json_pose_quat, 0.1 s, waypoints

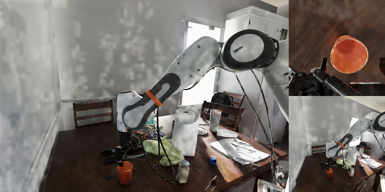R 616 137 121, -1 0 -100, -22 98 0, 88. Camera 174 570 572, 61 -77 -20, -78 -62 3
{"arm": {"position": [0.616, 0.137, 0.121], "rotation": [0.005, 0.111, -0.994, -0.001], "gripper": 0.088}}

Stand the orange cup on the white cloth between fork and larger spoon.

{"arm": {"position": [0.624, 0.138, 0.113], "rotation": [-0.001, 0.104, -0.995, 0.001]}}
